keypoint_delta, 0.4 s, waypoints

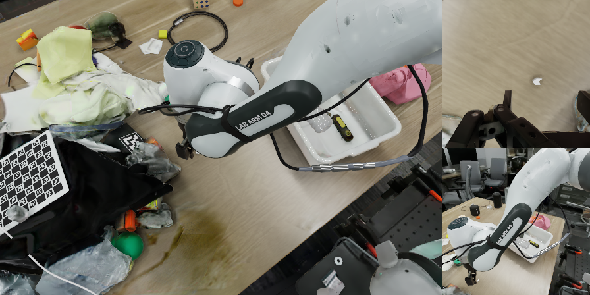R -68 738 382, 0 100 0, -41 0 -91, 72. Camera 794, 0 89 45, 100 0 0

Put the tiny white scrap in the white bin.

R498533503483499461518499538
